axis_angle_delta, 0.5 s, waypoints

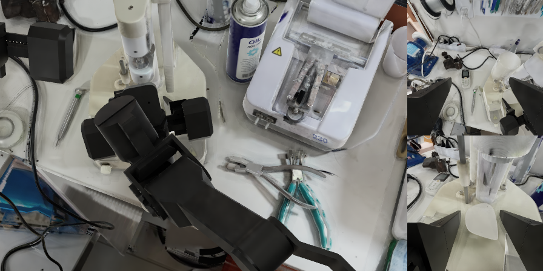R 364 89 93, 77 28 -58, 35 -94 1, 59. L 356 225 297, 77 -3 -63, -2 -100 2, 86. Camera 37 -52 823, 37 5 -93, 15 -99 0

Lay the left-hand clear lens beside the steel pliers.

right position: -1.9 -0.7 1.5; rotation: -0.29 0.83 0.48 1.0; gripper: 6.0
